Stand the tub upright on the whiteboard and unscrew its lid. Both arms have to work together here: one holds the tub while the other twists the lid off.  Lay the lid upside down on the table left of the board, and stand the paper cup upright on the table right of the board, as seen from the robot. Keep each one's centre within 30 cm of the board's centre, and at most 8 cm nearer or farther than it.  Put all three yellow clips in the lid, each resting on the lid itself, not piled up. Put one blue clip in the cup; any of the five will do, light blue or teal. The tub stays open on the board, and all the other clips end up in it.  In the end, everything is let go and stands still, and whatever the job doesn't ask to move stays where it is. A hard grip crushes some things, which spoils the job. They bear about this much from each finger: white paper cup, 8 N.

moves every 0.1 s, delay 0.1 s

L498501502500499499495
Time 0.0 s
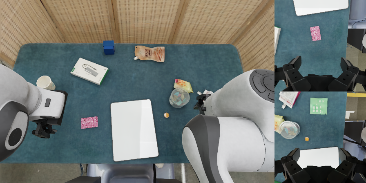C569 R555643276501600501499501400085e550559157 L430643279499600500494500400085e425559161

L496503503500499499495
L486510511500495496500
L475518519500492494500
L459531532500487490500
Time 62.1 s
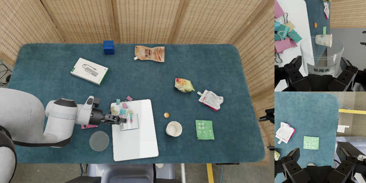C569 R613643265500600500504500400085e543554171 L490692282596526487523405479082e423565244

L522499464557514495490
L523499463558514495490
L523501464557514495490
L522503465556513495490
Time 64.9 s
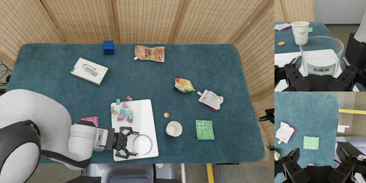C569 R613643265500600500504500400085e543554171 L505705260595527488488500401082e430571251

hold
hold
hold
hold
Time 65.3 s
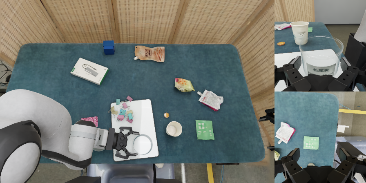C569 R613643265500600500504500400085e543554171 L505705260595528488487500401085e430571251

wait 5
L498500500
L496500500
L489499501
L483498502
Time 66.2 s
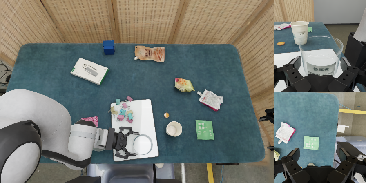C569 R613643265500600500504500400085e543554171 L504705260595528487486500401085e429571251

L474491505500499501500
L467483507
L465470514500497508500
L466458519500495514500
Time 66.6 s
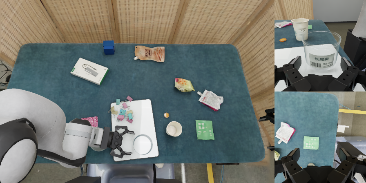C569 R613643265500600500504500400085e543554171 L496706262594531487486501401085e428568246

L472450528501493527500
L477447533503492538500
L483449535503491548500
L487453534503490553500
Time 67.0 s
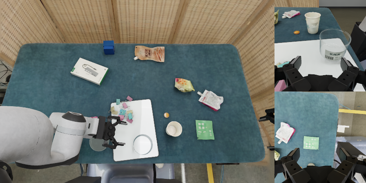C569 R613643265500600500504500400085e543554171 L488696275581559492491498400085e431557227

L488464532503488556500
L486476532502487556500
L486488533501486553500
L487496532500487549500
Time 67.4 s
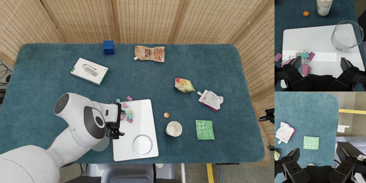C569 R613643265500600500504500400085e543554171 L486687283542591497497498400085e436552206

L489500530501488540500e507503517
L491501528501488534500e504503524
L493502525501489528500
L496504516500491518500
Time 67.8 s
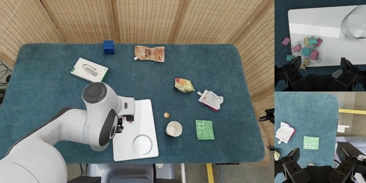C569 R613643265500600500504500400085e543554171 L484686290508600501504501400085e437552207

L497505507498493510500
L495505501497494505500
L493504497497495503500
L493503496497496502500
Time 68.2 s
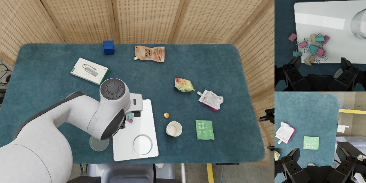C569 R613643265500600500504500400085e543554171 L485687293502600502507502400085e437552211

L494502495497496502500
L495501496498497502500
L497500498
hold
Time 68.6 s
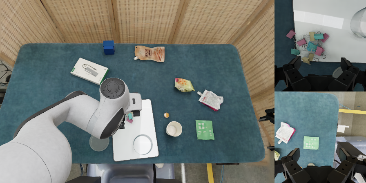C569 R613643265500600500504500400085e543554171 L483687292500600500510500400085e437553212

hold
hold
hold
L496498514500502500500
L491496528499504500500
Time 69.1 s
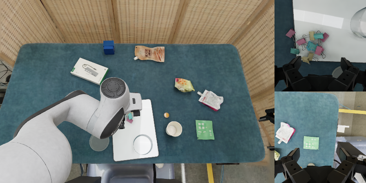C569 R613643265500600500504500400085e543554171 L483687293499600500510500400085e437553213

L484493553498506499478
L479493573497509499478
L481499568496509498482
L487508556496508497492
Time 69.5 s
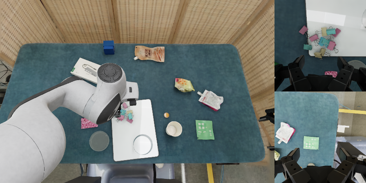C569 R613643265500600500504500400085e543554171 L477682309497600501505501400063e435554220

L497529533496506497500
L504545515497505498500
L507549505498504498500
L509548503500503498500
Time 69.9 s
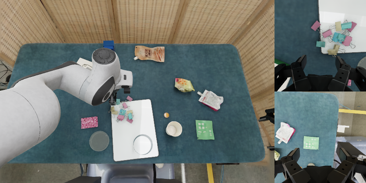C569 R613643265500600500504500400085e543554171 L474691316498600497501497400063e431559232

L509533504
L508519505
L507508506
L505502507503500498500
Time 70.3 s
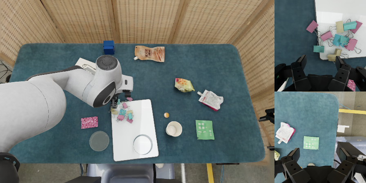C569 R613643265500600500504500400085e543554171 L475699316499600496500496400063e430562239

L504501505
L502501502
L501502500
L500502499
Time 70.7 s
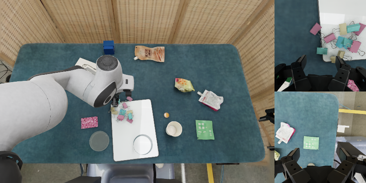C569 R613643265500600500504500400085e543554171 L476698317500600498500498400063e431562239

L500502498
L500501498
L500501498
hold
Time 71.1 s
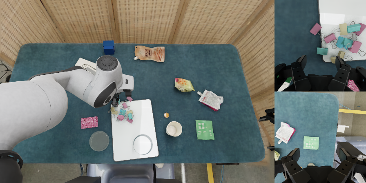C569 R613643265500600500504500400085e543554171 L476699317500600498500498400063e431562239

hold
hold
hold
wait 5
L500501500499501500482
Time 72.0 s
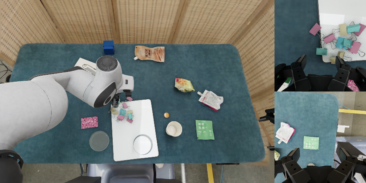C569 R613643265500600500504500400085e543554171 L476699317500600498500498400063e431562240

L500504500499501500482
L500512500497503500486
L500520500496504500500
L500526501497504500500
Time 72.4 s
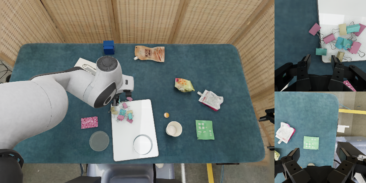C569 R613643265500600500504500400085e543554171 L476701316500600496500496400045e431563241

L499528503498504501500
L500527506499503501500
L501525507499503501500
L502518508
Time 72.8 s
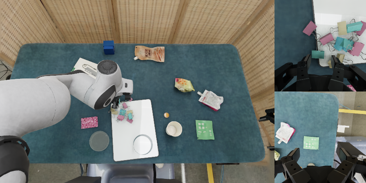C569 R613643265500600500504500400085e543554171 L475708314501600494499494400045e430566245

L502512508
L501506509
L501503508
L501502507
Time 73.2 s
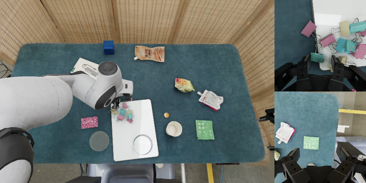C569 R613643265500600500504500400085e543554171 L476710315501600493498493400045e430568247

L501503507
L501502506501501501460
L500502504500500501460
L500501502500500501460
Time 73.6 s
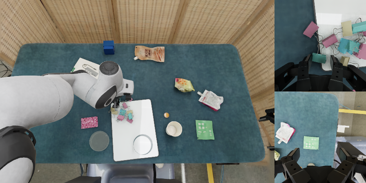C569 R613643265500600500504500400085e543554171 L476711316500600494497494400032e431568248

L499500500500500501468
L499500499500500501470
L499500498499500500470
L499500498499500500470
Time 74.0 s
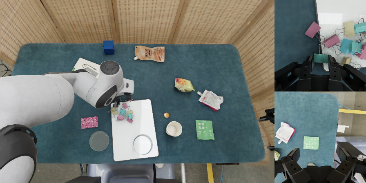C569 R613643265500600500504500400085e543554171 L476711317500600495497495400030e431569248

L499500498
L499500498
L499500498
L499500498
L499500498
L499500498
L499500498
L499500498
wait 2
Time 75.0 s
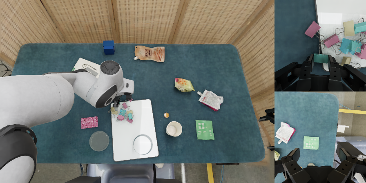C569 R613643265500600500504500400085e543554171 L476711317499600494497494400030e431569248

hold
hold
L501484496
L503467494
L511436481501501500490
